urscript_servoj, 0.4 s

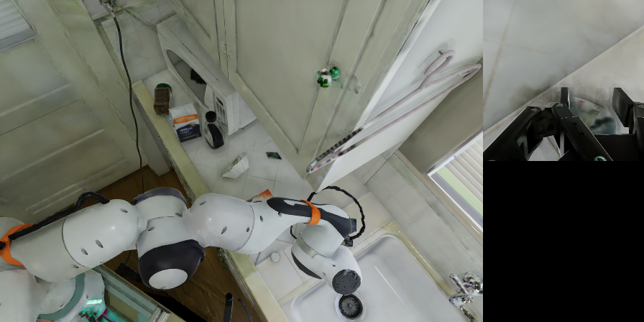R joints -39 74 -23 -62 74 127 57, 555 -561 18, 55 17 -82, 43 -89 11, 45. Camera 182 -440 1084, 39 23 -89, 50 -87 0
servoj([-0.6780, 1.2899, -0.3940, -1.0778, 1.2876, 2.2129, 1.0002])
rq_move(117)

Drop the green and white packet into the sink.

servoj([-0.6615, 1.2809, -0.4556, -1.0884, 1.2035, 2.2065, 1.0262])
rq_move(118)
